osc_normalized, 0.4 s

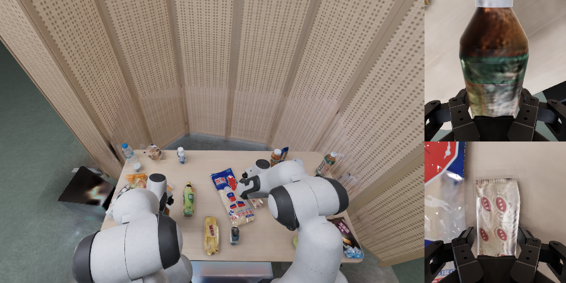R 491 -168 22, 0 0 -100, 46 -89 0, 61. L 281 370 99, -28 19 -94, -56 -83 0, 59. Camera -62 63 1157, 65 2 -76, 2 -100 0

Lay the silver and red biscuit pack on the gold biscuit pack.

[-0.001, -0.001, 0.081, 0.000, 0.000, 0.000, -0.19, 0.000, 0.000, 0.000, 0.000, 0.000, 0.000, 0.19]
